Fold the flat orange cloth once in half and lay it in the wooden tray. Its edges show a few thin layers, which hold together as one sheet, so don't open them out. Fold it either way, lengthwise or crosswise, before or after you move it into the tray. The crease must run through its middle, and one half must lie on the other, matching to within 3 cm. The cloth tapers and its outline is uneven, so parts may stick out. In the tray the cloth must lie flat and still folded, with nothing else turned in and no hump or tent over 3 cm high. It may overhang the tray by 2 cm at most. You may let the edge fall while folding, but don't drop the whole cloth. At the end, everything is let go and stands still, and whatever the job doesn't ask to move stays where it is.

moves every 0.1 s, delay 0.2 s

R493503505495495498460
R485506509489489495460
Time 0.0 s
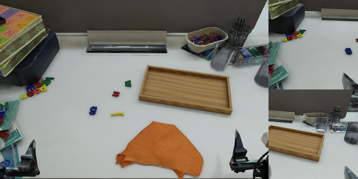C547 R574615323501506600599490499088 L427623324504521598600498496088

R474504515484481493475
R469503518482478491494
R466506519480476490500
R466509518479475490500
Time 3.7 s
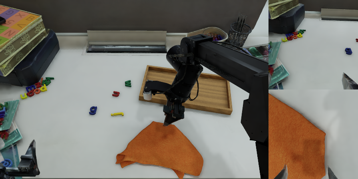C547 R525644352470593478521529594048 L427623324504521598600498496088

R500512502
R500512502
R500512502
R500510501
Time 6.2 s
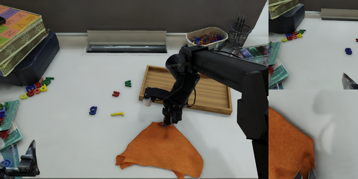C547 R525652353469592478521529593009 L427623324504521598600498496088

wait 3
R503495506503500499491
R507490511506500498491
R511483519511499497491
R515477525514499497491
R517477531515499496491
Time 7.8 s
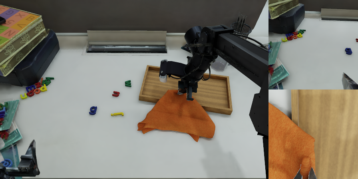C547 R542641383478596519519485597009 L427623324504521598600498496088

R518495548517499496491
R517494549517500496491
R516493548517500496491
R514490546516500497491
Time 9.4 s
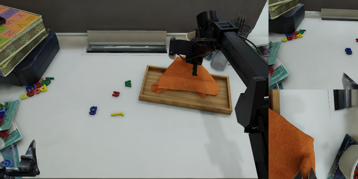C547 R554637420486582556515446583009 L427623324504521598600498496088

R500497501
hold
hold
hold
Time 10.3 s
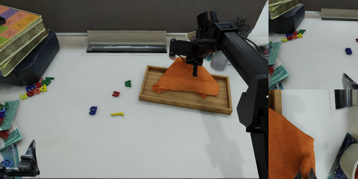C547 R554636417487582555515447583009 L427623324504521598600498496088

R489493471502504500492
R490500471502505501492
R491509471501505500492
R492513473501505500492
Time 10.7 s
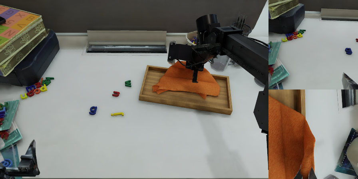C547 R551634404489582556519446582009 L427623324504521598600498496088

R492516475501505500492
R493518477501506501492
R494519481500505501492
R495519483498504501492
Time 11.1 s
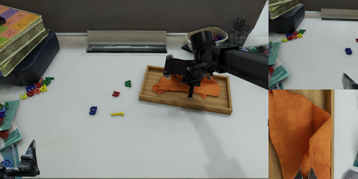C547 R548640393493582557524446581009 L427623324504521598600498496088

R496516487498503501492
R497513489498502501492
R498506495
R499502499
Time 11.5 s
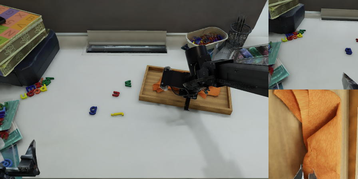C547 R546647387494583555528449581009 L427623324504521598600498496088

hold
hold
R500500500500500500522
R500500500500500500522
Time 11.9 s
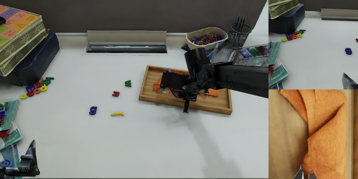C547 R546647386494583555528449581009 L427623324504521598600498496088

R500501500500500500515
hold
hold
hold
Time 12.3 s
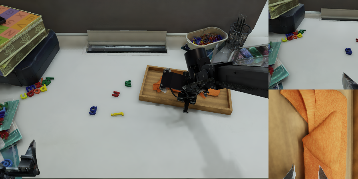C547 R546647386494583555528449581029 L427623324504521598600498496088

hold
R501493496
R501486492
R501476487
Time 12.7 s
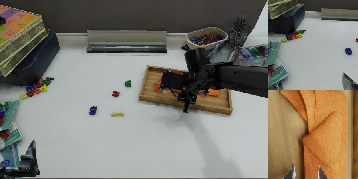C547 R546647386494583555528449581029 L427623324504521598600498496088

R501472484498500500500
R500466484495498501500
R498460485492496502500
R496454485490493503500
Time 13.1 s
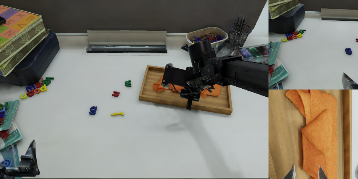C547 R546635382494584554528449581029 L427623324504521598600498496088

R495453484488492503500
R497462485488493503500
R497473485489494502500
R499492488491496501500
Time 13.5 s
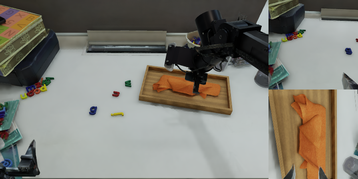C547 R544614379486587547524457587029 L427623324504521598600498496088

R499501492494497500500
R499506496496498500500
R499504498
R499503499
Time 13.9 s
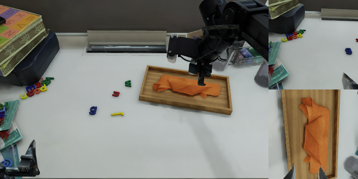C547 R544612377485590540521464591029 L427623324504521598600498496088

R499503499
R499502499
hold
hold
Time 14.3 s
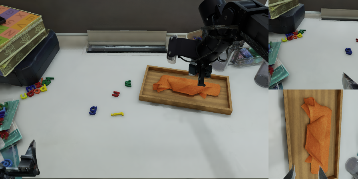C547 R544612376484591539521465591029 L427623324504521598600498496088

hold
hold
hold
hold
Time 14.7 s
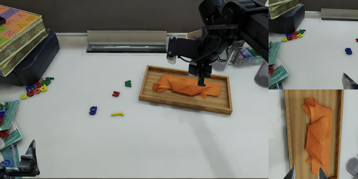C547 R544612376484591538521465591029 L427623324504521598600498496088

hold
hold
hold
hold
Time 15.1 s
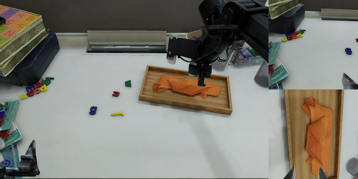C547 R544612376484591538521465591029 L427623324504521598600498496088

hold
hold
hold
hold
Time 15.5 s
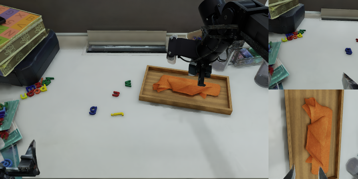C547 R544612376484591538521465591029 L427623324504521598600498496088

hold
hold
hold
hold
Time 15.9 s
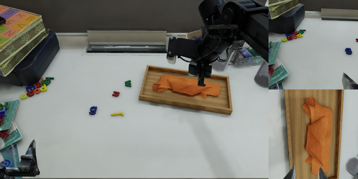C547 R544612376484591538521465591029 L427623324504521598600498496088

done
